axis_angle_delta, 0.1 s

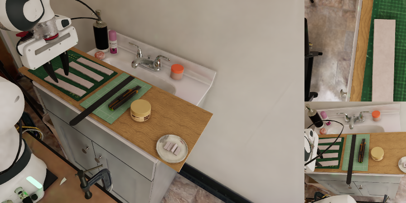R 295 141 83, 2 0 -100, 100 9 2, 43. Camera -36 -420 533, 63 34 -70, 53 -85 7

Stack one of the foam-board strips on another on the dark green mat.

position: 0.7 1.4 -1.9; rotation: 0.17 0.76 -0.62 1.8; gripper: 4.2
